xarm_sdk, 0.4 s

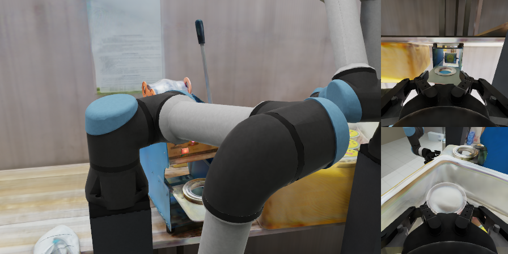R 216 -175 186, -35 61 -71, 87 50 0, 74. L -14 133 96, 100 -9 4, 9 100 0, 85. Camera -876 458 846, 89 -25 -39, -27 -96 0
right.set_servo_cartesian([215.9, -175.5, 186.0, 180.0, -44.5, 119.9])
right.set_gripper_position(740)
left.set_servo_cartesian([-13.5, 133.4, 96.3, 0.1, 87.7, -5.1])
left.set_gripper_position(846)

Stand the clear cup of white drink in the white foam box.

right.set_servo_cartesian([213.8, -174.7, 130.3, 180.0, -43.9, 120.0])
right.set_gripper_position(736)
left.set_servo_cartesian([-13.7, 133.6, 96.3, 0.1, 87.7, -4.9])
left.set_gripper_position(847)
